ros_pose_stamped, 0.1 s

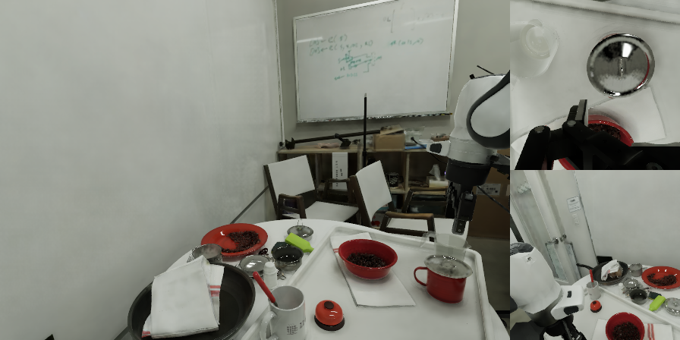R 359 -184 197, 10 2 -99, -16 99 0, 84. Camera 388 575 527, 57 -79 -24, -82 -57 -8
pose: {position: {x: 0.3593, y: -0.1843, z: 0.1968}, orientation: {x: -0.078, y: 0.996, z: 0.004, w: 0.052}}
gripper: {position: 0.0838}

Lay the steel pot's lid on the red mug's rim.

pose: {position: {x: 0.3541, y: -0.1833, z: 0.1965}, orientation: {x: -0.069, y: 0.997, z: 0.007, w: 0.040}}
gripper: {position: 0.0836}
